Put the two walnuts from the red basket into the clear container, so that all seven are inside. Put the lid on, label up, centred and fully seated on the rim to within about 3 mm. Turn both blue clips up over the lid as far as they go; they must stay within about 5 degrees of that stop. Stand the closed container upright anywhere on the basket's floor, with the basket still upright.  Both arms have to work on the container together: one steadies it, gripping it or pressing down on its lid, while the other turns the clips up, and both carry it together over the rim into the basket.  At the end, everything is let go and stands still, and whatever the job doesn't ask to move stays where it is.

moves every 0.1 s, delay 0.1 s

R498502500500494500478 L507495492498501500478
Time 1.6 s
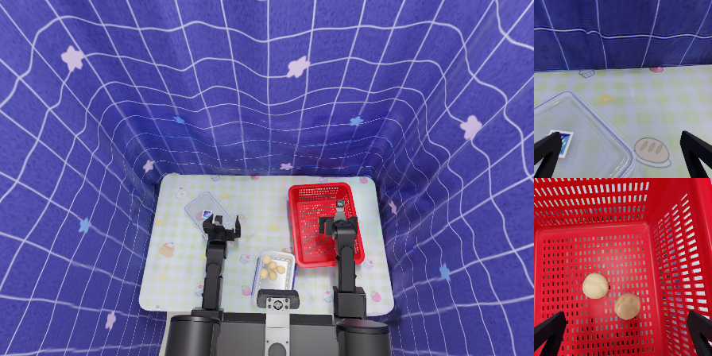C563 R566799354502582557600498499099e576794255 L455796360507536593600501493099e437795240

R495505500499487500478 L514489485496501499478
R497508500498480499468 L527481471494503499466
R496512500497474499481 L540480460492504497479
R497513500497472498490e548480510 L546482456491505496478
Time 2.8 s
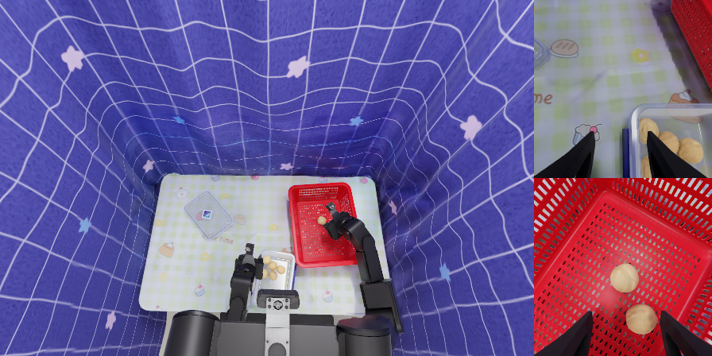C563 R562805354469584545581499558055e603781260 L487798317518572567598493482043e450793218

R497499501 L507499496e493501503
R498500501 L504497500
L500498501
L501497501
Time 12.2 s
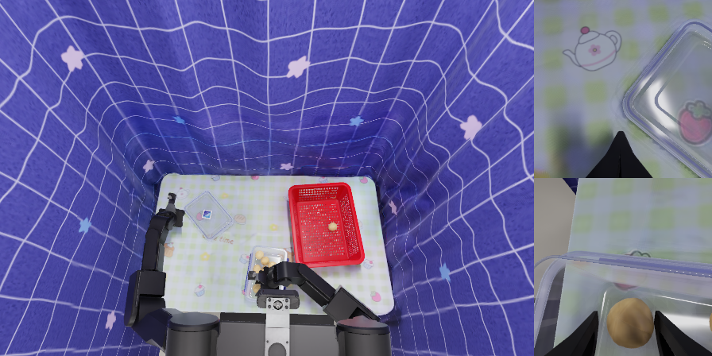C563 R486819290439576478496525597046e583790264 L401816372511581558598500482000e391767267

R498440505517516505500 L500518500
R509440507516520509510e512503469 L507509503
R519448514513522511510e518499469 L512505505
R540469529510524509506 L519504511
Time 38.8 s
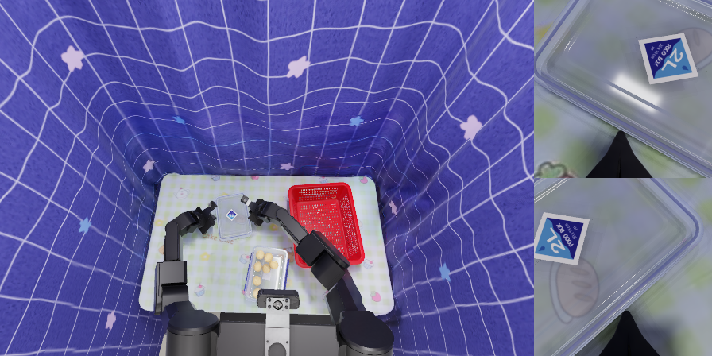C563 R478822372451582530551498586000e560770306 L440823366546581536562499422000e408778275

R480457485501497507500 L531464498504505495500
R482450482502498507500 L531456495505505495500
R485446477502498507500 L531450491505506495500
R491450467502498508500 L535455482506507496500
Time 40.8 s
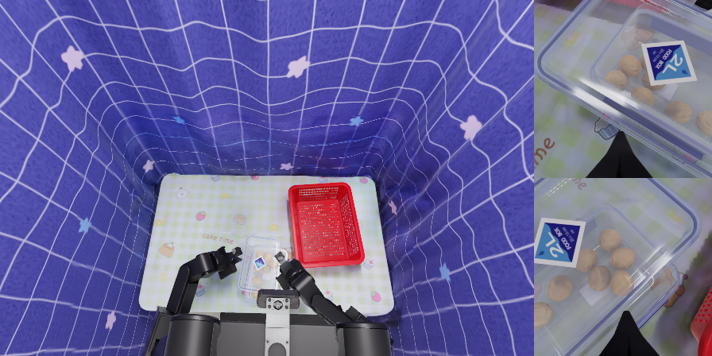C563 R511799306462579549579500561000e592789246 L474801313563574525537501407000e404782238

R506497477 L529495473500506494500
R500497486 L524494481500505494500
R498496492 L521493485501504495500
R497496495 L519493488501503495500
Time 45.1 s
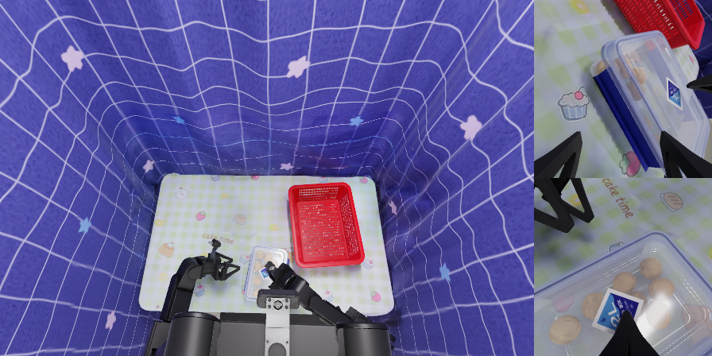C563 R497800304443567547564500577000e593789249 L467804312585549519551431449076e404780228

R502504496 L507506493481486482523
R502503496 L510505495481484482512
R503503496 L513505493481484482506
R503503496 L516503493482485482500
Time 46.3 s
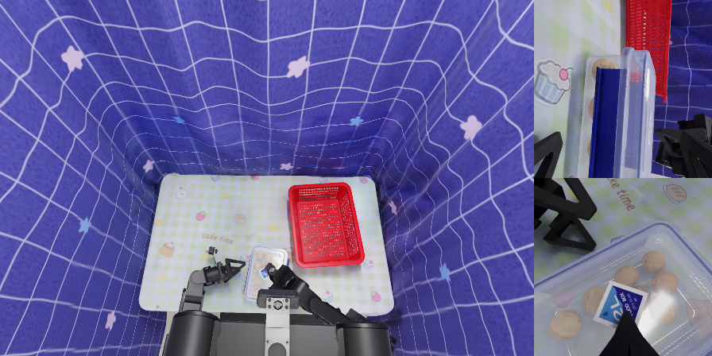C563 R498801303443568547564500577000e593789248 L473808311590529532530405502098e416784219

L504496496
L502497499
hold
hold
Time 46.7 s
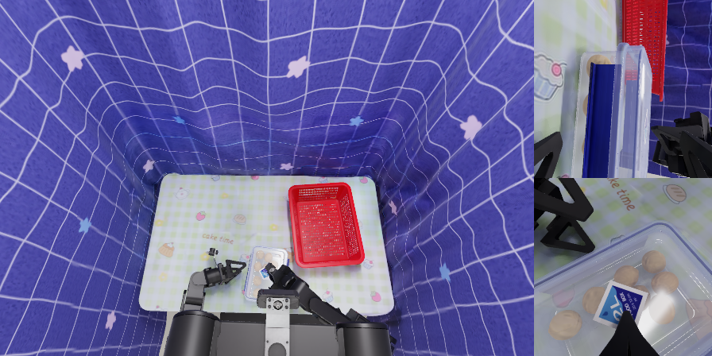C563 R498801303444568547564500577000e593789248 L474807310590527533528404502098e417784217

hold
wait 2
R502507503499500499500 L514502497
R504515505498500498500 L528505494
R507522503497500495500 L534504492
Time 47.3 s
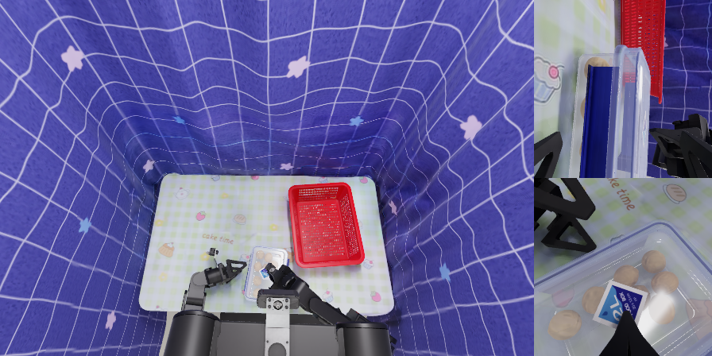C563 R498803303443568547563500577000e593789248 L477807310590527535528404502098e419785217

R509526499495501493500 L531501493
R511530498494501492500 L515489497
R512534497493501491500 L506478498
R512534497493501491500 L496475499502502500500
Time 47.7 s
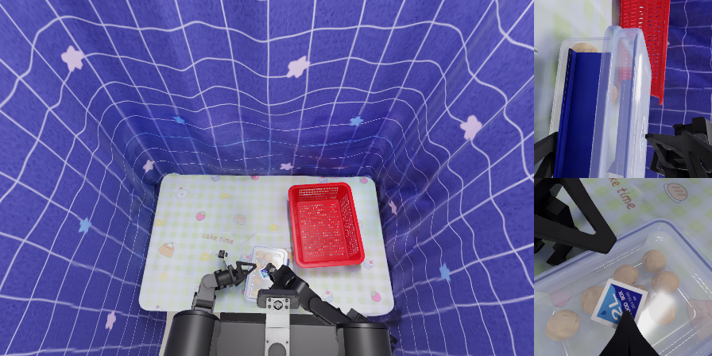C563 R498803303443568546563500578000e594788248 L484807308589529534528404507100e423786215

R512534497493501491500 L490472500505503500500
R512535498493501491500 L487471502506503500500
R512535498493501491500 L487471503506503500500
R512535498493501491500 L487480504507502500500
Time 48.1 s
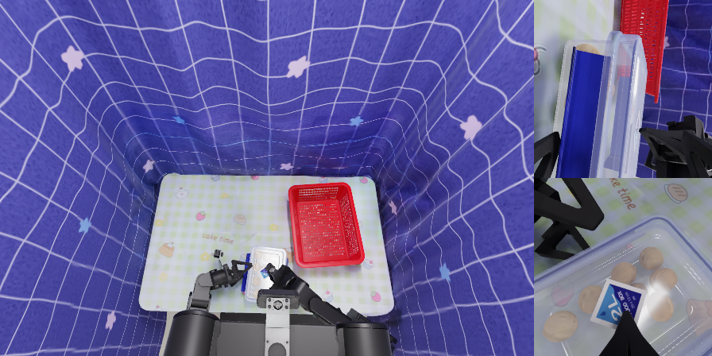C563 R498802303443568546563500578000e594788248 L479804308590529534528404509101e421785215

R512535498493501491500 L486491504507502500500e493498503
R512535497493501492500 L494511502503502500500
R511534497493501492500 L499527503
R512534497493501492500 L515528500496500501500
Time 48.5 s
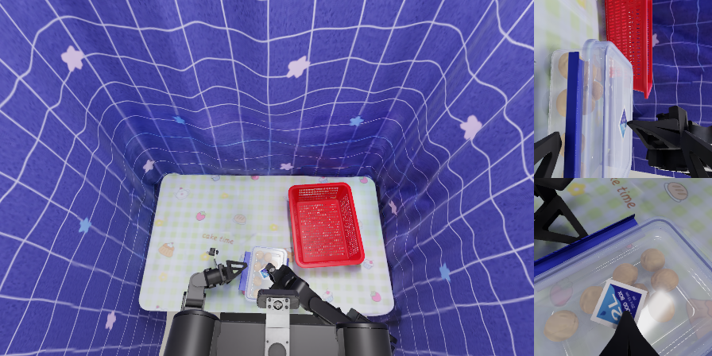C563 R498803303443568546563500578000e594788248 L475802308591525534527404499100e420785215

R512534497493501492500 L530519498496500501500
R511534497493501492500 L525500499
R511534497493501492500 L510489500
R512534497493501492500 L494482503
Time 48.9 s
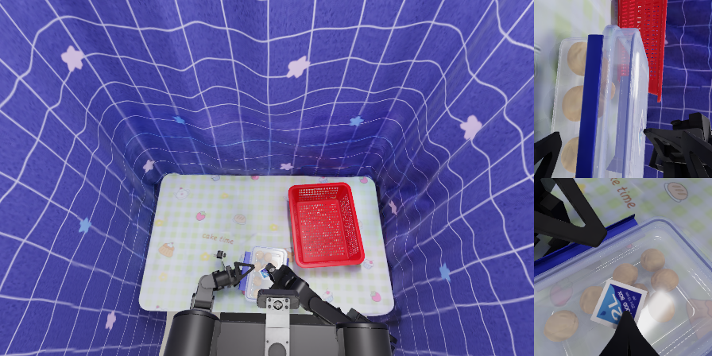C563 R498803303443568546563500578000e594788248 L482806308590527534527404504100e424786214

R512534497493501492500 L486481503502502501500
R512534497493501492500 L482483504502501502500
R512534497493501492500 L484484505502501503500
R512534497493501492500 L494483503
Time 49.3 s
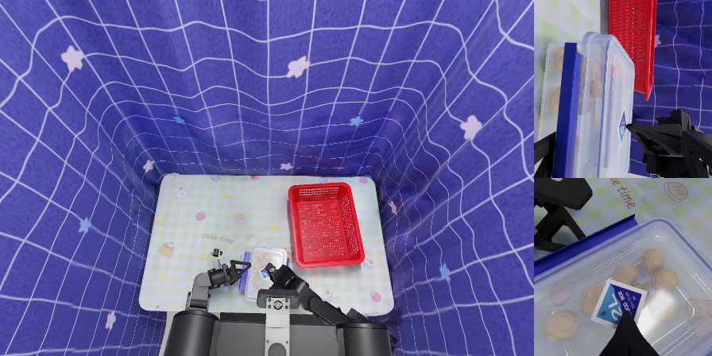C563 R498803303443568546563500578000e594788248 L479800308591526533526403504100e422785214

R512534497493501492500 L497482503502501502500e496500504
R512534497493501492500 L501483503503501502500
R512534497493501492500 L504483504504501501500
R512534497493501492500 L508489502503502501500
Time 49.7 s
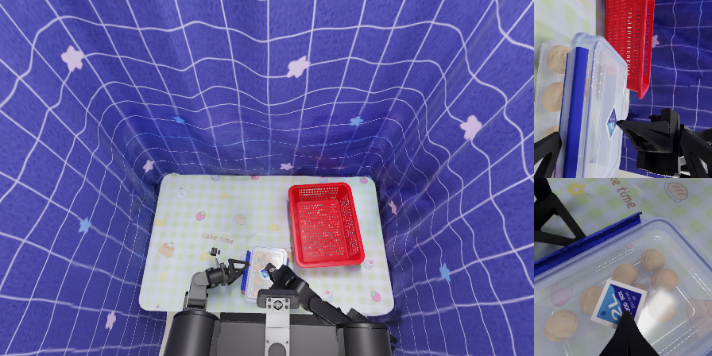C563 R498803303443568546563500578000e594788248 L478795308590527533527404505100e421785214

R512534497493501492500 L511493501503502501500
R512534497493501492500 L510496502
R512534497493501492500 L512496501
R512534497493501492500 L512497500501503499500
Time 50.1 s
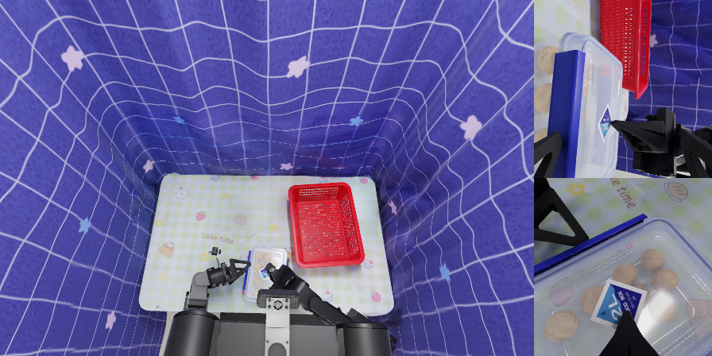C563 R498803303443568546563500578000e594788248 L480794307590527534527404503100e421785214

R512534497493501492500 L513496499501503499500
R512534497493501492500 L513497499
R512534497493501492500 L515497498501503499500
R512534497493501492500 L515497498501503498500
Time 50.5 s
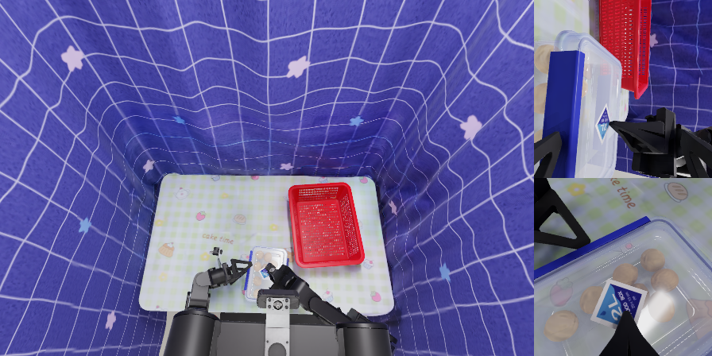C563 R498803303443568546563500578000e594788248 L481794307590527534528404503100e422785214

R512534497493501492500 L514497498501503498500
R512534497493501492500 L514497498501503498500
R512534497493501492500 L514497498501503498500
R511534497493501492500 L514497498501503498500
R512534497493501492500 L514497499501503498500
R511534497493501492500 L514497499501503498500
R512534497493501492500 L514497498501503498500
R508523498495501494500 L509498499500502499500
R504512499498500497500 L505499499
R502501501499500499500 L494497501500501500500
R501491503500500500500 L484496502
R508486499491505507500 L485481503507505506477
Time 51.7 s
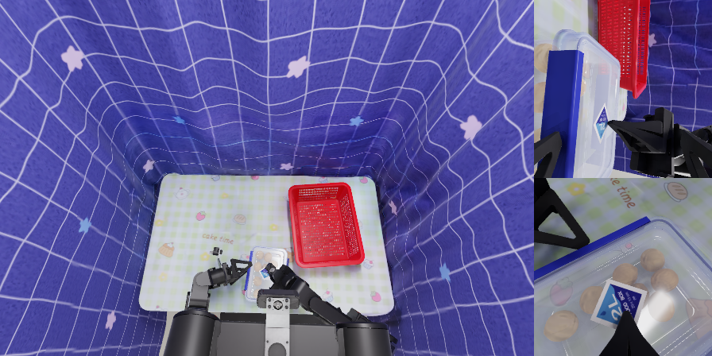C563 R498803303444569546563500578000e594788247 L480793307591526533526403504100e421785215

R515481495483511514500 L489469503513508513477
R522481496481515516500 L501477503520512517467
R520484493479514517500 L510492503524515518480
R522486496483519514522 L516509499519516517467e477495523
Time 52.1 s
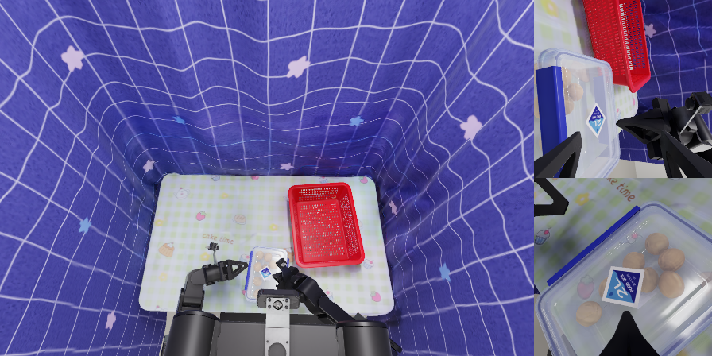C563 R503798299436568536570531565000e596787240 L478785307590533529539410481059e415783218

R524487499487523512522 L514513500518515517479e478495523
R520492494486523513540 L512515501518515518466
R517494496486524513525e479501451 L511517502517514518479
R514501498487523515535e476499450 L512516501518514518479
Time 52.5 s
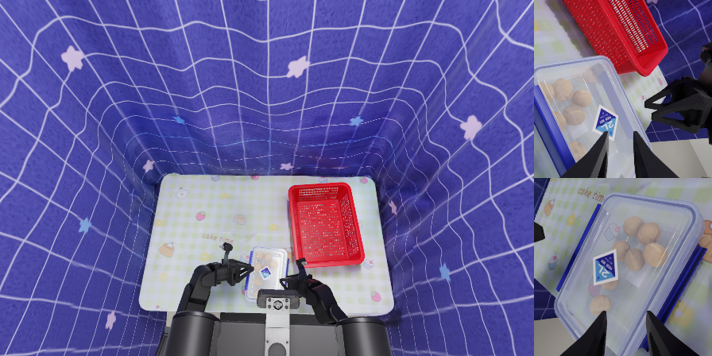C563 R513797296438566541578554532038e595786224 L485788305586545523550431447014e410783225

R511505496487523517524 L511515501518515517492
R512513496491518520536 L511515501518515517500
R507512497496514527524 L510516503519514518500
R513525497495514524522 L511515501518514518500
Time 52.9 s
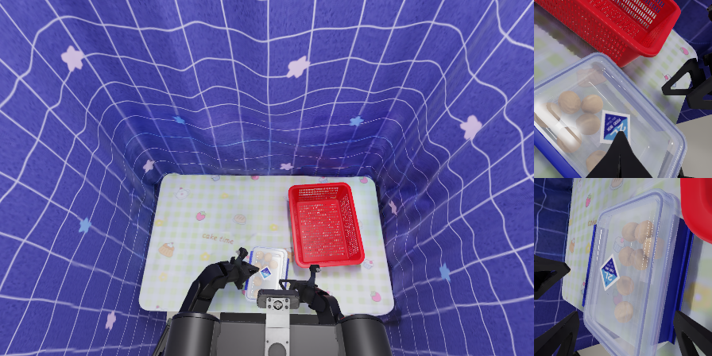C563 R515797294430550551561579506083e588783206 L490792304579557522549463421000e408783232

R513530496494514524511 L511515501518514518500
R509528497494512519506 L511510501516513515500
R507526498495509513500 L510507501514511512500
R504514501497505508500 L505511501508506507500e503502505
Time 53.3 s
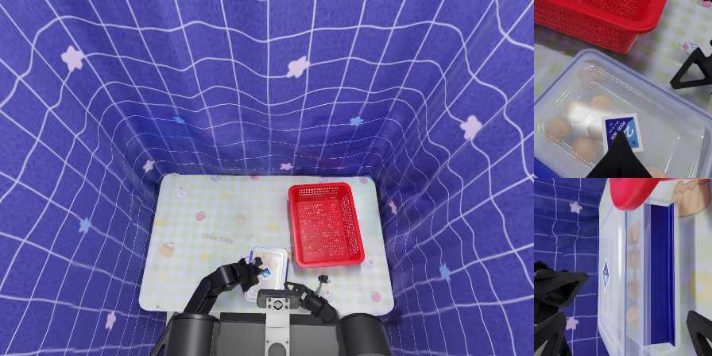C563 R517804292425529560533594496099e587777194 L494798304569568525539493408000e409784237

R504509502497503502500 L502514498503503502500
R503501503 L500513500
R502499503 L498513498497500502500
R502498504 L498510500498500502500
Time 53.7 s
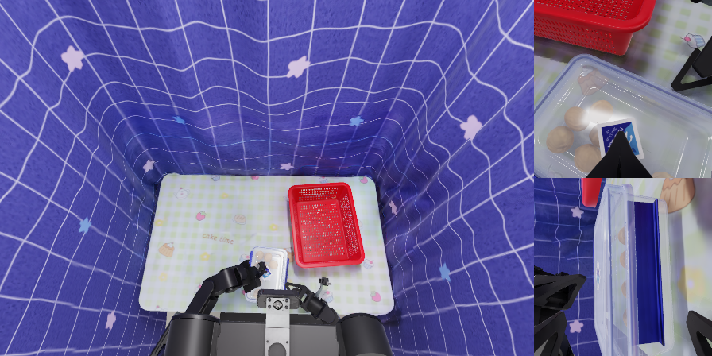C563 R518807291426528561530595493099e586777193 L496799303569567526535501406000e409785238

R501498504 L498509501
R500498503 L498508501
R500499502 L498508501
L498505501
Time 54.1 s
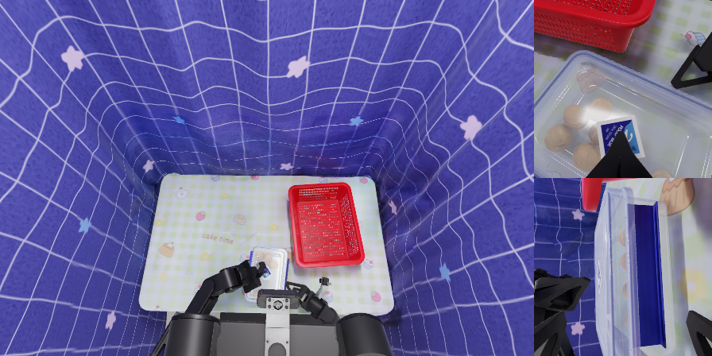C563 R518806292426527562529595493099e585777193 L496801303569568526535500406000e409785238

L499503501
L499502501
hold
hold
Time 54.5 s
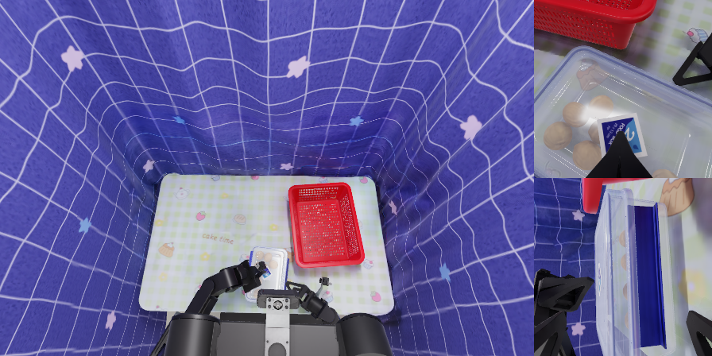C563 R518806292426527562529596493099e584778193 L496801304568568526535500406000e409785238

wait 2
R488502501501499500500 L499507502499500501500
R475505502501498500500 L498514505498499502500
R470505502 L496517503497499503500
R472501502 L494520500495499505500
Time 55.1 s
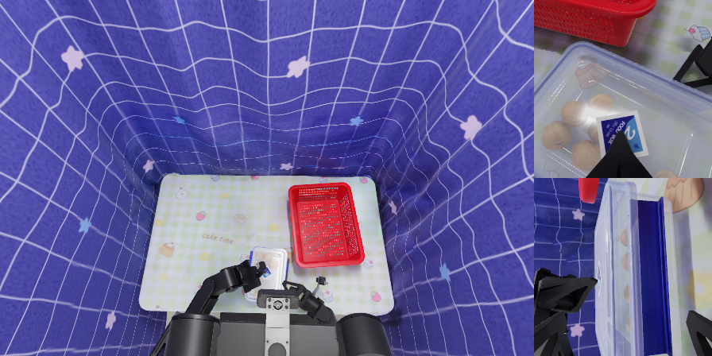C563 R514807293426526562529596493099e582779194 L496803304568569525535500406000e409785238

R485490500 L493523498494499505500
R494479500 L492526497493498506500
R506475499503498500500 L492525498494498505500
R512475498504498501500 L492524498494498505500
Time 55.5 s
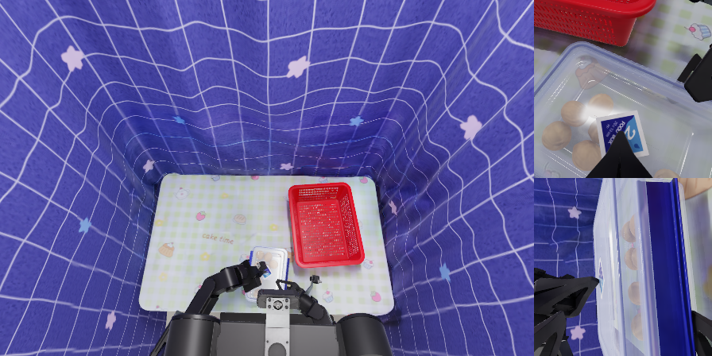C563 R510806294427529561530595490100e579781195 L496803304568569525534500406000e409785238

R514472498504499501500 L491525498494498505500
R512471499504499502500 L492525497494498505500
R513482499504499502500 L492525497494498505500
R515494499505498501500 L492524497493498505500
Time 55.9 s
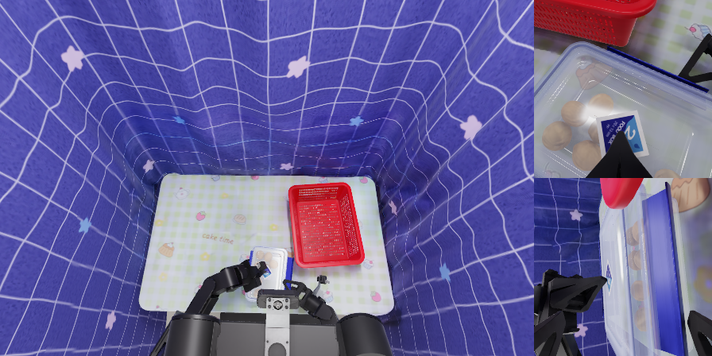C563 R517801293426528562529595491100e583778193 L496803304568569525535501406000e410785238

R506511499 L492525497493498505500
R499527498e495503502 L492524497493498505500
R483528499497499499500e483509503 L492524497493498504500
R470516502 L492524497494498504500
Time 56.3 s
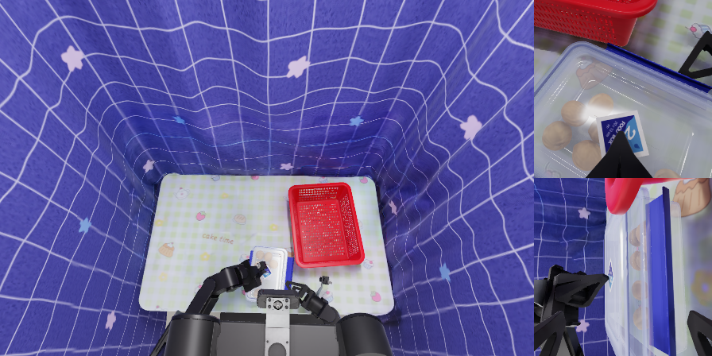C563 R517805292425526561528596494100e583778193 L496803304567569525535501406000e410785239

R477496503 L492524497494498504500
R490486500 L492524497493498505500
R506482499 L492524497493498505500
R514480498 L492524497493498505500
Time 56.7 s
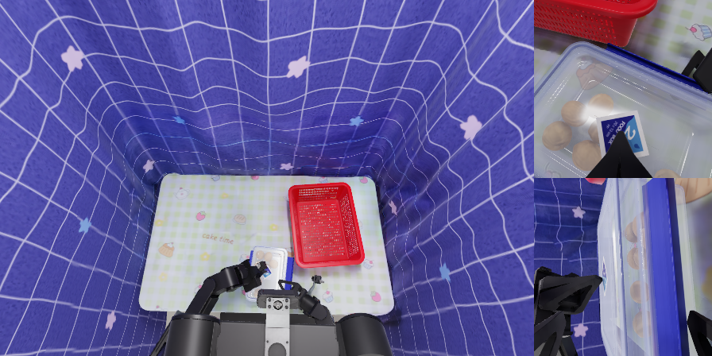C563 R511804294425526561527596493100e578780193 L496803304567569525535501406000e410785239

R515483497 L492524497494499504500
R512482497 L492524497494499504500
R504480498 L492524497493498505500
R500480498 L491524497493498505500
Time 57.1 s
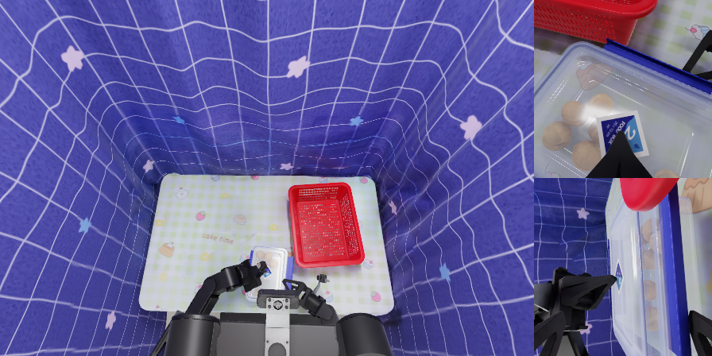C563 R515798293425527561528596492100e580779192 L496803304568569525535500406000e410785239

R497483498 L492524496494499505500
R494485498 L491524496494498505500
R491489497 L491524496494498505500
R488492497 L491524496494499505500
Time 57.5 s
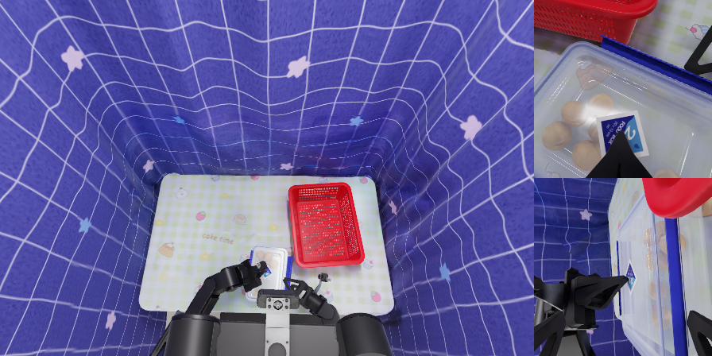C563 R515795294426527561529595492100e580779192 L496803304568569525535500406000e410785239

R488494497 L491524496494499505500
R488496496501498501500 L491524496494498505500
R488496496501497501500 L491524497494498505500
R488496496 L491524496494499505500
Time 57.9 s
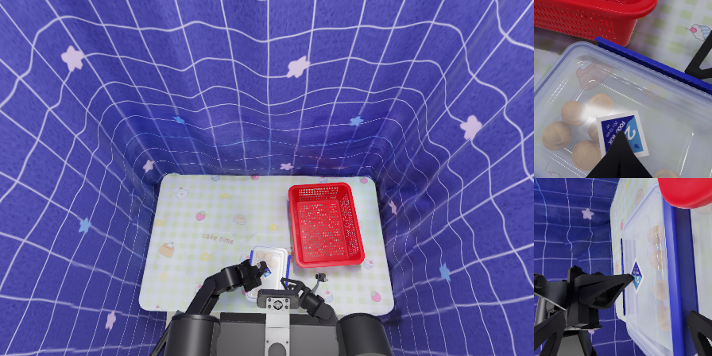C563 R513794293426527561528596493100e579779192 L496803304568569525535500406000e410785239

R489497496 L492524496494499505500
R489496497501498501500 L491524497494498505500
R489496497501498502500 L491524497494498505500
R490496497501498502500 L491524496494499505500
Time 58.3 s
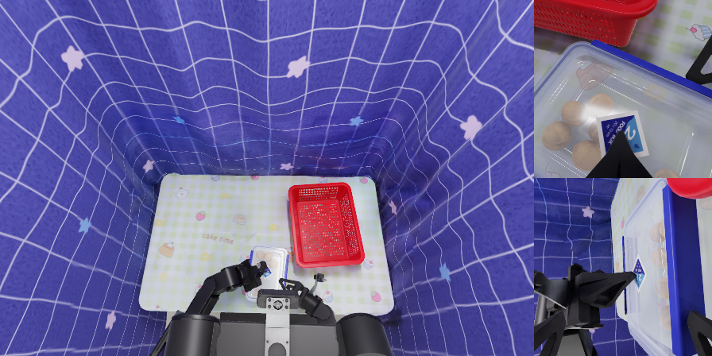C563 R512794293425526561528596493100e578779192 L496803304567569525535500406000e410785239

R490496496501497501500 L492524496494499505500
R490496496 L491524496494498505500
R490497497e494502500 L491524496494498505500
R491497497e494502500 L492524496494499505500
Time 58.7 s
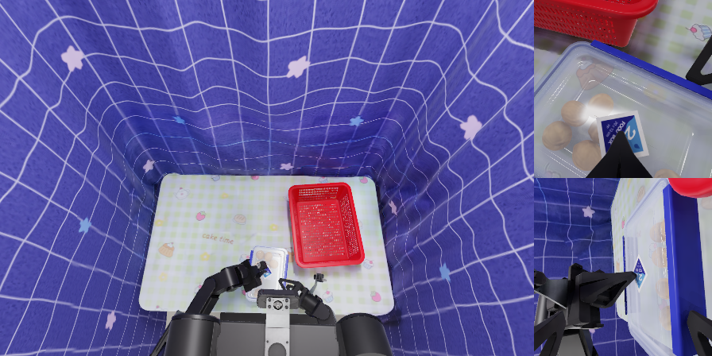C563 R511794293425526561528596493100e578779192 L496803304567569525535500406000e410785239

R491497497 L492524496494499505500
R492496497 L492524496493499505500
R492496497 L491524496493498505500
R494498498 L492524496494498504500
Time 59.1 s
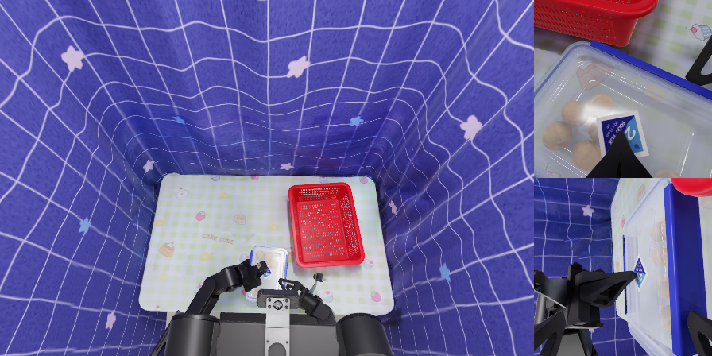C563 R511794293425527560528596493100e577780192 L496803304567569525535501406000e410785239

R497500499500499501500 L492524496494499504500
R507498499500500500500 L494517497495499503500
R517497498 L497509498497499502500
R518498500512493502477 L499500500498500501500
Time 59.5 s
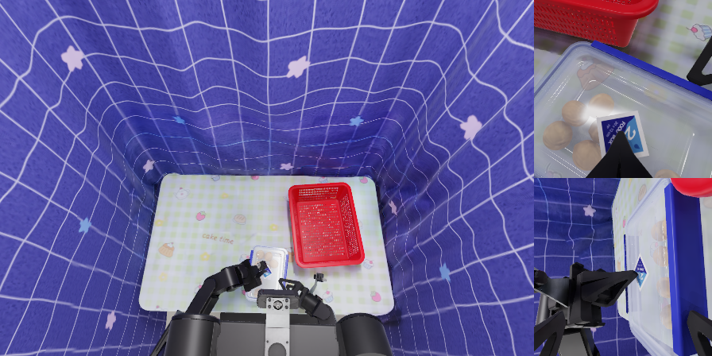C563 R513792293424525561526596493100e580779193 L496803305567569526535501406000e410785239

R516500500523486503477 L500491502499500500500
R514519502523485499467 L497486502499500502522
R513523505523486498480 L495482502498499503522
R510524505522490490468 L493480501498499503540
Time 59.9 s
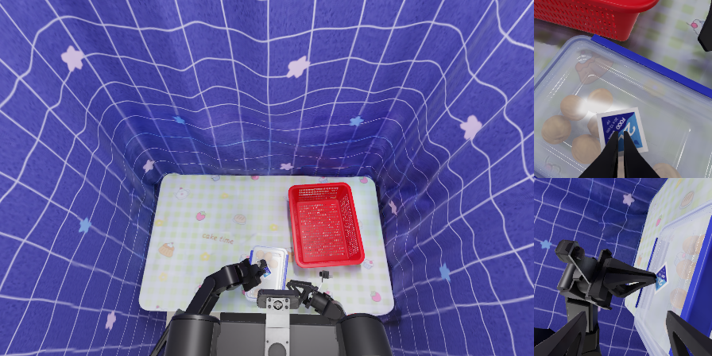C563 R517789292412498548518591537053e589779199 L494802304563574522537496407019e410785241

R509527506521494481480 L492478500498499503525
R507522505523496480467 L486483494494498508536
R508521507524496480479e495506508 L482486491491497511524
R506520508524497481480 L483489488490497510526e478487520
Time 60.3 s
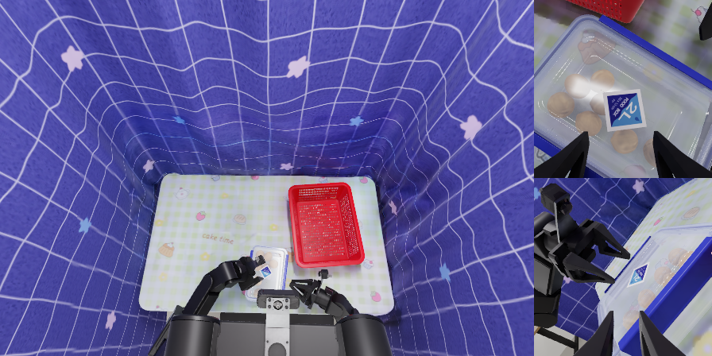C563 R519797293410507542535569563014e592781204 L489799303554583516541490409059e408784244

R503517510524498482492 L482492487490497510514e472482523
R501512510517499478500 L479496484490499513508
R502509511511501472500 L484497485489498512500
R497498508511501471500 L490502488492501510500e468467545
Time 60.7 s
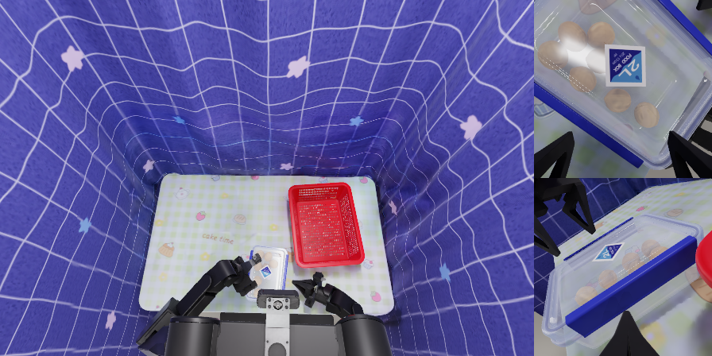C563 R521806296414527544551536578000e587784205 L481800298538592503552481417079e400778253

R494494507512500472500 L492507494495502508500
R493493504510500479500 L500510495495500504500
R493493502507499485500 L502511497496499503500
R493496499503499492500 L501506503e498494514
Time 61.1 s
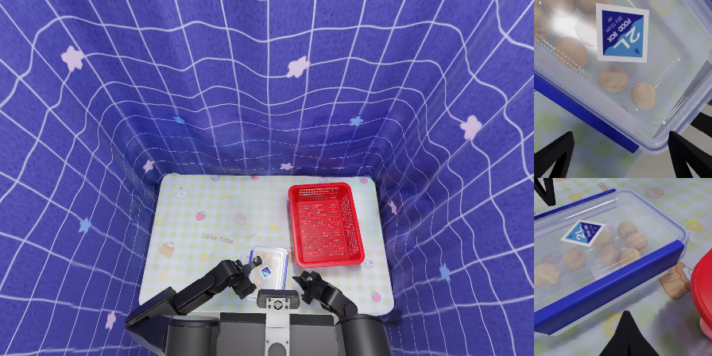C563 R521807300432553550561503579000e582785205 L478804294528596495554480419079e394771264

R494496499 L501501502e497494511
R497499499 L499498502
R497500498 L496499501
R497500498 L497498501
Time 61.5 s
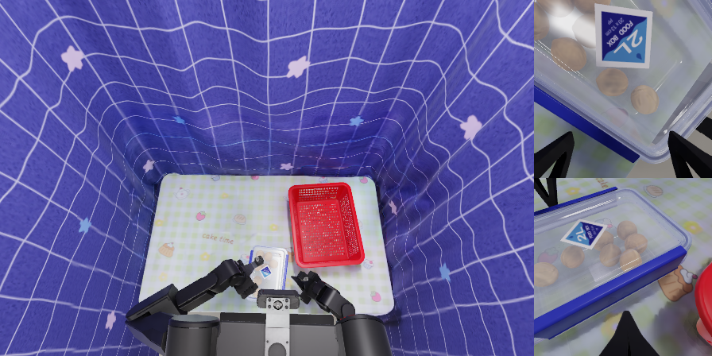C563 R520806300432554551561502579000e581786205 L480805295527596495554480419079e394770267

R498500499 L497498501
L499498501
hold
hold
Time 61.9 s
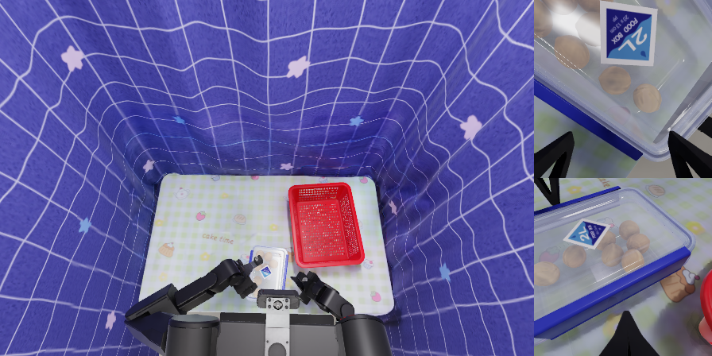C563 R520806299432554550560502580000e581786205 L479805295527596495555480419079e394770267

hold
R496503501 L504503502500501499500
R491505503501499499500 L508507503
R488503502 L510507502499500499500e503497516
R489501502500499501500 L513505501500500498500e502495520
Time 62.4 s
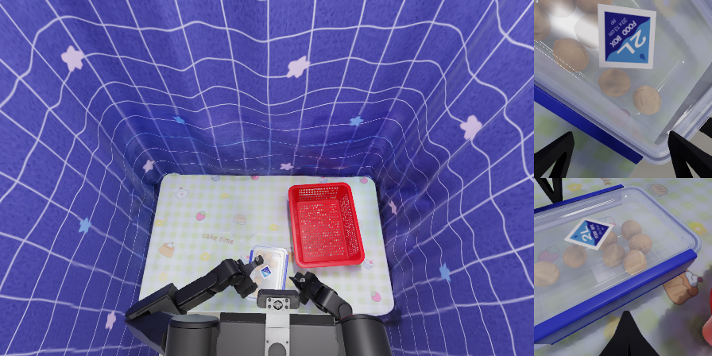C563 R517807300433554550560500580000e579786205 L481806295529596495555479419079e394769269

R490500500500499502500 L511501499501503499500
R488499498500498503500 L511500497500503498500
R483498497500497504500 L515498495500503496500
R478496495500496505500 L520497494500503495500e505497518
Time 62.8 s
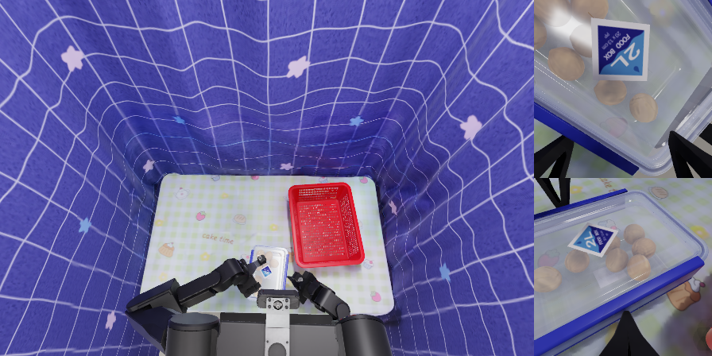C563 R516807300433554551560499580000e578787206 L482806296529596495554480418079e394767273

R479496495500496505500 L519497493500503495500e505497518
R480496495499496505500 L517498492501505496500
R480496494499496505500 L517498491500504495500
R480496494499496505500 L517498491500504495500
